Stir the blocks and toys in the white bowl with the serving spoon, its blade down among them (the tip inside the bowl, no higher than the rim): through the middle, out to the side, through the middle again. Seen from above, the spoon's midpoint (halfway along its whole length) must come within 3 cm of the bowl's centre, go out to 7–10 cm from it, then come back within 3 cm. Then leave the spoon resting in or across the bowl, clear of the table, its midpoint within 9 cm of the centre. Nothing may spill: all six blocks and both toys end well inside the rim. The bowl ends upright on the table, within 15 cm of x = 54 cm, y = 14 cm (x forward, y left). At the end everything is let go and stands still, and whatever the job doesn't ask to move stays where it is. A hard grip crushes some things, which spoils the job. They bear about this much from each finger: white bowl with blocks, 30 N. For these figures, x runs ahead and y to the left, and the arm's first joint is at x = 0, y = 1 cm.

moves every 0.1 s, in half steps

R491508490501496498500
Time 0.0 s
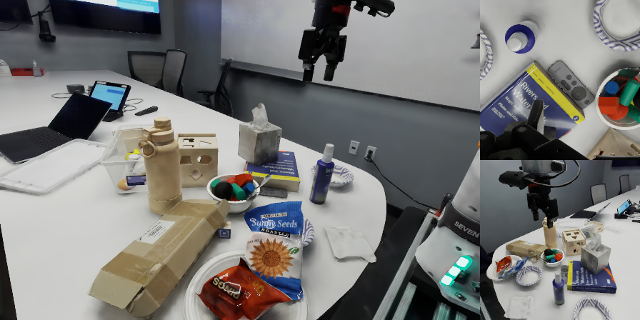C525 R549521402500600496425498434087e631435318

R484514480503490497500
R460534455508476492489
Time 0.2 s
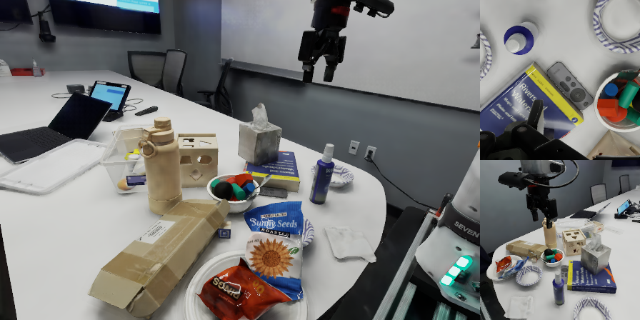C525 R548522401501600496426498433086e631435318

R441552434513464490489
R426568419519452486482
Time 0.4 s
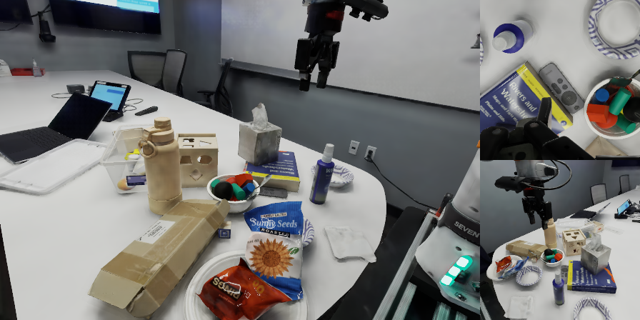C525 R543525395504600499432502426076e631434318

R422578413522444483490
R424582418523442481481
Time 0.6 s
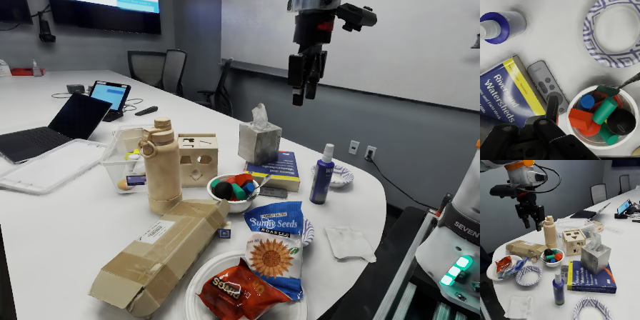C525 R538530388508600505444509418066e630434319

R427582426523442481490
R431580436520442483482
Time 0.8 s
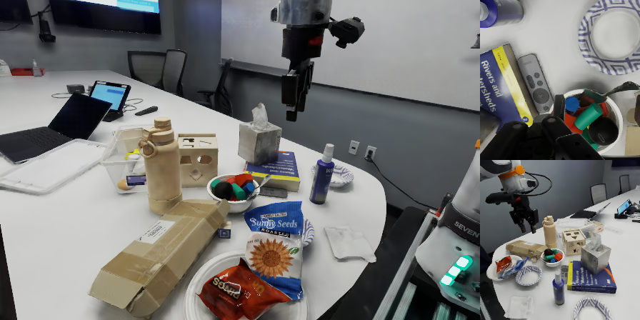C525 R533536382511599513457516411057e627433320

R434578444520442483491
R442576452520442483492
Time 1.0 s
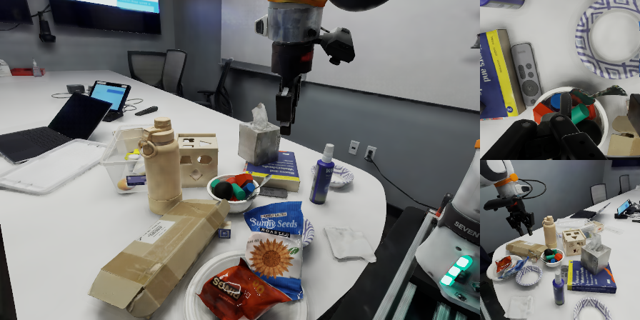C525 R528542377513597520472523407048e623432322

R446574458520440483500
R452572465519440482500
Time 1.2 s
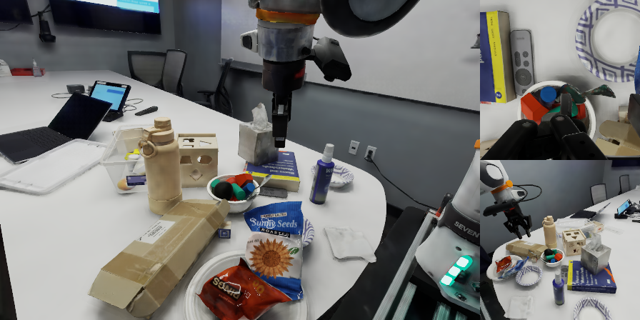C525 R525547374515595528487529405048e619432324

R458570471519440482500
R464568478519440482500
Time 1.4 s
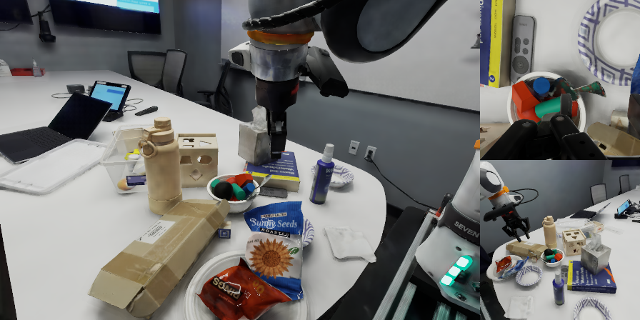C525 R522552372515593535502535406048e615431326

R469566485519440482500
R477558493516444483500
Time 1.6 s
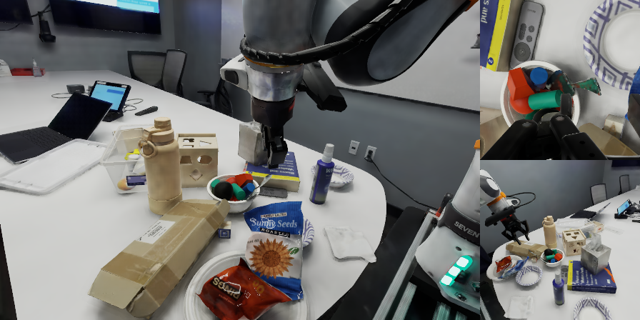C525 R521556371513590542518539410048e611431327

R482552497513450486500
R487538501509462489500
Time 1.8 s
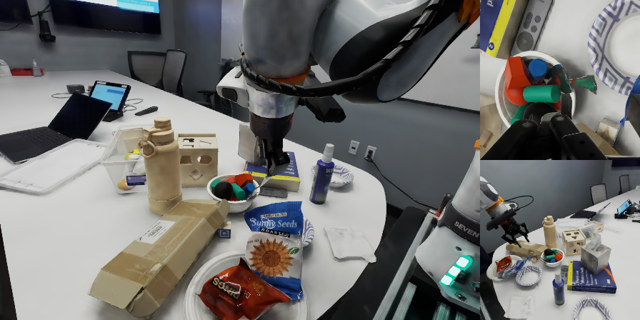C525 R520560370511588547530542414048e608431329

R490526502506472492500
R492514503504482495500
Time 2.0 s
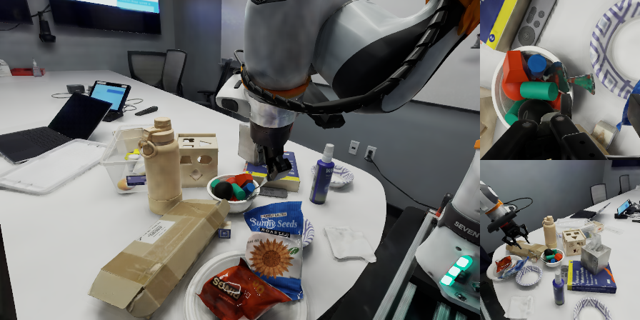C525 R520562370511587549536542417048e606431330

R494506504501490498500
R494504504500494500500
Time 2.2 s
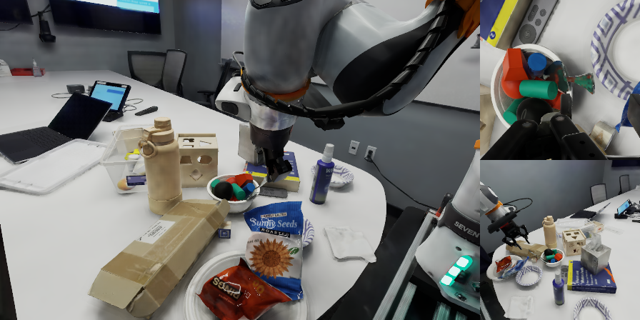C525 R520563370510586549537542418048e606431330

R494502504
R494502504
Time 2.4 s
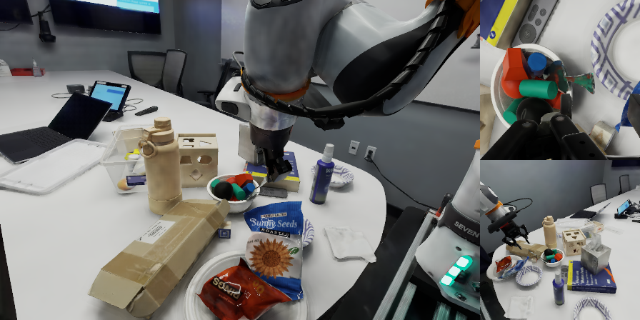C525 R519562370510586549538542418048e606431330

R494502504
R496502505
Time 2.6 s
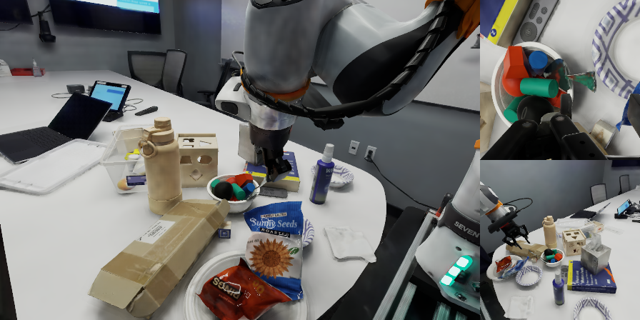C525 R519562370510587549538542418048e606431330

R498502504
hold
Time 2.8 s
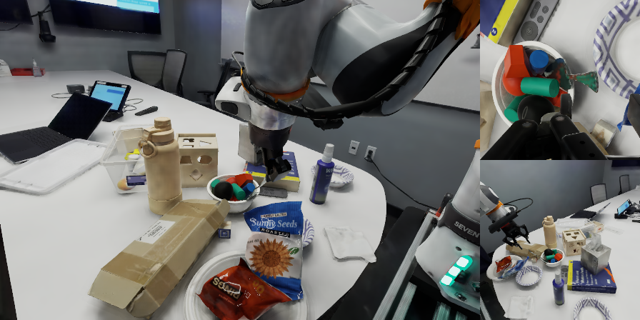C525 R519563371509587549539542418048e606431330

hold
hold
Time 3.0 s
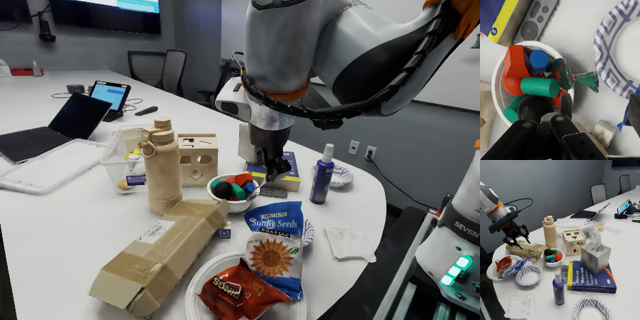C525 R519563371509587549539542418048e606431330

hold
R501510507504500500500
R505522513509500499500
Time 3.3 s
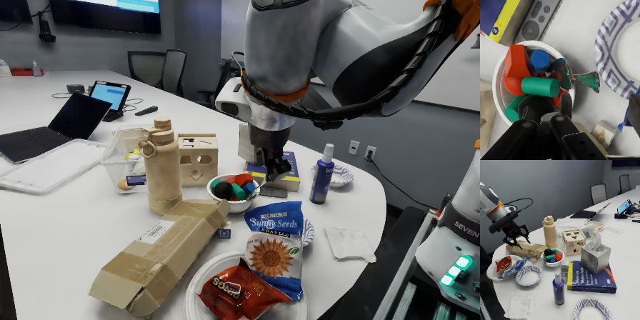C525 R519563371509586550540543419048e605431330

R508542527516500498500
R509562534520502498500
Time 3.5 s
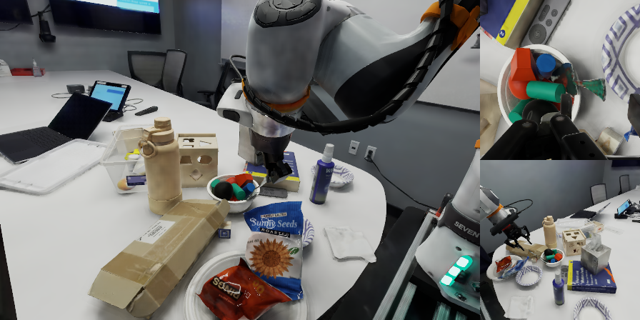C525 R520565374509583555542547422048e603432332

R509568536520504498500
R508566534519506497500
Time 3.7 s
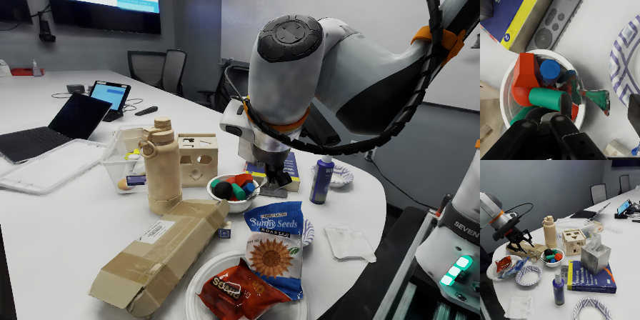C525 R521570376508581559543550425048e598432335

R504550528514506497500
R497530523512506497500
